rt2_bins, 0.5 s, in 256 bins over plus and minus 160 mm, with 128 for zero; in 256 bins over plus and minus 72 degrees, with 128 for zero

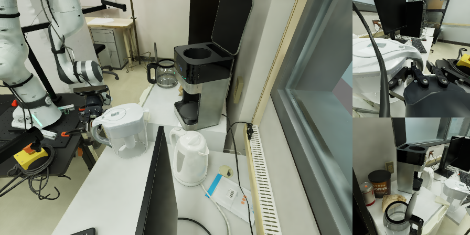R 301 -132 67, 18 -93 -34, -98 -19 2, 41. Camera 669 -717 645, 1 75 -66, 100 -1 0

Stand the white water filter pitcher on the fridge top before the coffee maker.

0 128 128 128 128 128 128 135
